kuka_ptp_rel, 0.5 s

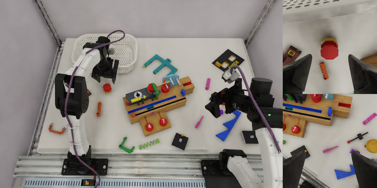R joints -3 44 56 -53 -31 -21, 213 -237 234, 66 48 -57, 56 -83 -6, 91. L joints -9 117 100 -58 0 -3, 412 237 80, 23 -4 -97, -12 -99 2, 71. Camera -182 46 958, 50 1 -86, 1 -100 -1

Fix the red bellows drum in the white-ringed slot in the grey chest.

L: PTP_REL {A1 0.05, A2 -0.06, A3 -0.02, A4 0.05, A5 -0.25, A6 -0.01}
L: GRIP(72.0)
